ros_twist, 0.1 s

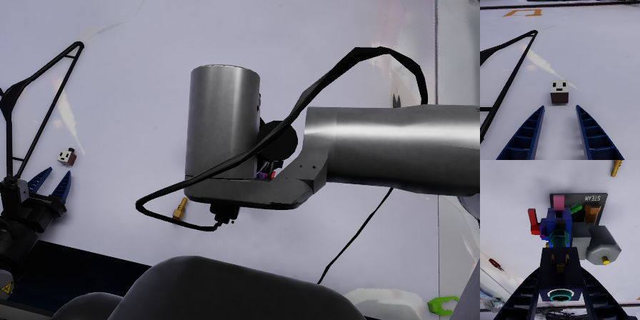R 360 17 232, 35 -4 -94, 8 100 -1, 46. L 284 470 22, 94 1 -34, 2 -100 0, 44. Camera 127 -17 776, 36 8 -93, 22 -98 0

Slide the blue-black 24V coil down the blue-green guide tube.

right_twist: {linear: {x: -0.002, y: -0.002, z: -0.024}, angular: {x: 0.00, y: 0.00, z: 0.00}}
right_gripper: {position: 0.001}
left_twist: {linear: {x: 0.000, y: 0.000, z: 0.000}, angular: {x: 0.00, y: 0.00, z: 0.00}}
left_gripper: {position: 0.044}
